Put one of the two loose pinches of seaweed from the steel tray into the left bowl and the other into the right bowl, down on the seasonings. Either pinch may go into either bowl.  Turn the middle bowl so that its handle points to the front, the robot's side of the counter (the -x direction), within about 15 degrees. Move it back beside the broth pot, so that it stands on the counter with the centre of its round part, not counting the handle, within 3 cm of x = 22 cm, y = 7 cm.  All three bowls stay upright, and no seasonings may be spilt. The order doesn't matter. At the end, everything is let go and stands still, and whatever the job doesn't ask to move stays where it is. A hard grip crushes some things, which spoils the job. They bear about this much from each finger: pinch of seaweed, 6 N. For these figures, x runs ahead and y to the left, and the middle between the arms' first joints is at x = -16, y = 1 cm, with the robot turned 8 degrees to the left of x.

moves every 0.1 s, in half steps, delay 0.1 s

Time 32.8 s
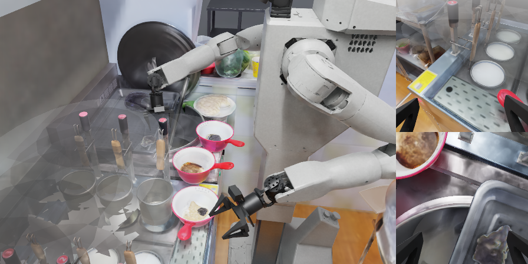C535 R453707553509592463402503483089e534644638 L510701410415538464462500592089e662664451

R453510521504520501500
R456506520502518502500
R460506518502516502500
R464506517502514502500
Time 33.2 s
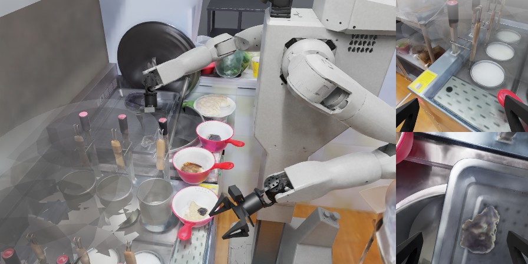C535 R444709558503593464400501496089e532645636 L510701410415538464462500592089e662664451

R469508513502512502500
R471508510502510500500
R479514507502508500500
R482518505502506500500e498518486
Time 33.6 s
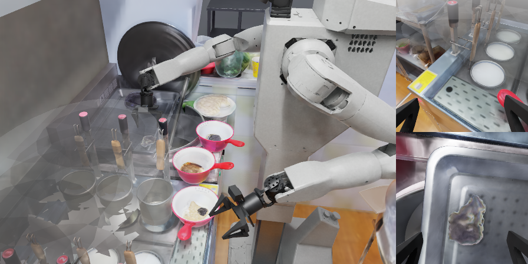C535 R438710561499594466400501504089e531646635 L510701410415538464462500592089e662664451

R492522503e503520490
R502530498
R512536496
R510532497
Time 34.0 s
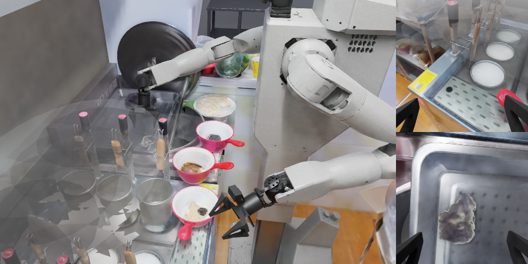C535 R435713562498594466400500506089e530648633 L510701410415538464462500592089e662664451

R506518497
R504516497
R504518497
R504522497
